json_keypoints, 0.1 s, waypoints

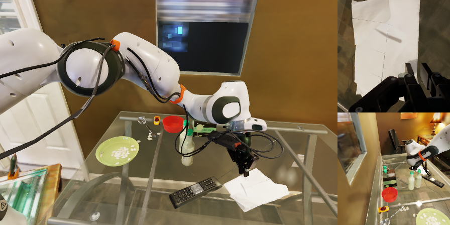R 781 -85 29, 5 -37 -93, -1 93 -37, 19. Camera 333 -388 546, 35 80 -50, 92 -39 1
{"arm": {"points": [774.5, -40.3, 140.3, 780.7, -102.9, 36.3, 780.4, -67.0, 21.9]}}

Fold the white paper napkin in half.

{"arm": {"points": [774.8, -40.1, 142.2, 780.6, -106.3, 39.7, 780.4, -63.6, 22.5]}}
